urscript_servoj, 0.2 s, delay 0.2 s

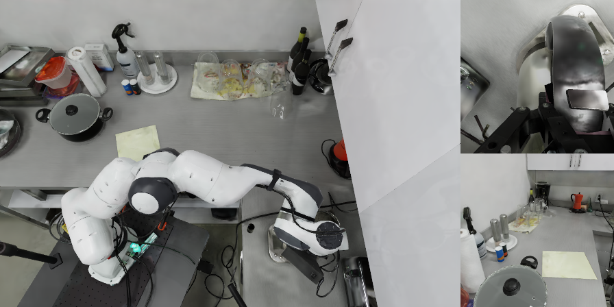R joints -39 44 -49 -82 43 114 -74, 225 -693 242, 12 -4 -99, 35 94 1, 39. Camera -43 -504 1328, 42 16 -89, 35 -93 0
servoj([-0.6764, 0.7720, -0.8493, -1.4373, 0.7423, 1.9937, -1.2939])
rq_move(143)

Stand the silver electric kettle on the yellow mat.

servoj([-0.5581, 0.6426, -0.8898, -1.5606, 0.6734, 2.0055, -1.3041])
rq_move(255)
